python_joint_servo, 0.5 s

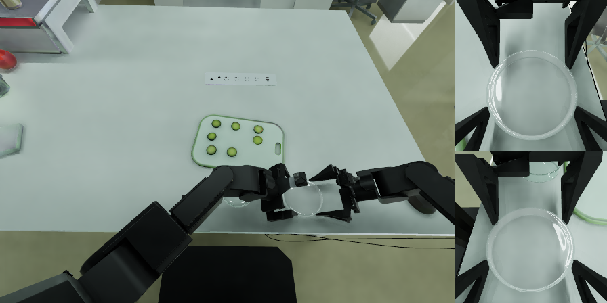R joints -8 47 28 -83 2 67 -14, 390 -236 28, 1 79 -61, 100 -1 0, 95. L joints 13 0 -43 77 6 -48 -34, 390 -163 25, 1 -79 -62, -100 -1 0, 96. Torso joints 40. Base. Camera 218 22 577, 49 -1 -87, 1 -100 2
right.servo_j([-0.144, 0.819, 0.497, -1.444, 0.039, 1.176, -0.249])
right.gripper.move(0.095)
left.servo_j([0.230, -0.001, -0.749, 1.349, 0.099, -0.835, -0.589])
left.gripper.move(0.096)
torso.move(0.040)
base.move(0.000, 0.000, 0.000)

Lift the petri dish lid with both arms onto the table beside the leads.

right.servo_j([-0.151, 0.818, 0.520, -1.414, 0.086, 1.160, -0.301])
right.gripper.move(0.093)
left.servo_j([0.250, 0.003, -0.799, 1.315, 0.090, -0.798, -0.547])
left.gripper.move(0.094)
